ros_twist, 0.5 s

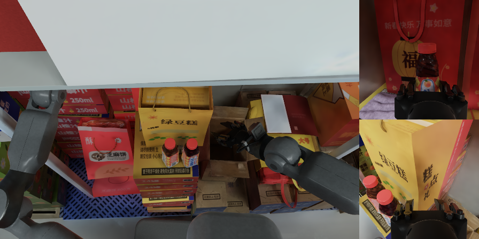R 491 -80 66, 52 51 -68, 72 -69 3, 52. L 765 551 176, 93 31 -21, 31 -95 -1, 54. Camera 33 57 1077, 43 0 -90, 4 -100 2

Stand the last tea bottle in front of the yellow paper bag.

right_twist: {linear: {x: 0.000, y: 0.000, z: 0.000}, angular: {x: 0.00, y: 0.00, z: 0.00}}
right_gripper: {position: 0.052}
left_twist: {linear: {x: -0.129, y: -0.154, z: -0.009}, angular: {x: 0.36, y: -0.15, z: -0.67}}
left_gripper: {position: 0.014}
